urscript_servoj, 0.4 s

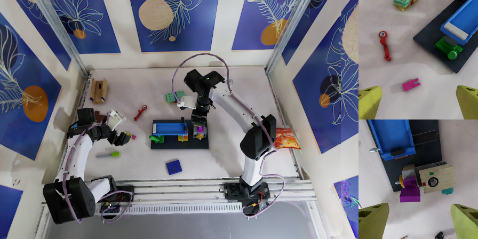R joints 35 106 106 -85 0 -40, 297 -101 187, 7 7 -100, 97 -25 5, 69. L joints 11 62 43 -43 39 51, 260 249 142, 47 -55 -69, -75 -66 1, 85. Camera -169 -15 949, 51 1 -86, -2 -100 -2
servoj([0.6179, 1.8468, 1.8541, -1.4772, -0.0008, -0.7045]) # right
rq_move(65) # right
servoj([0.1995, 1.0882, 0.7489, -0.7505, 0.6890, 0.8907]) # left
rq_move(22) # left

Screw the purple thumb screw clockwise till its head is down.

servoj([0.6243, 1.8709, 1.8235, -1.5202, 0.0082, -0.7153]) # right
rq_move(63) # right
rq_move(20) # left
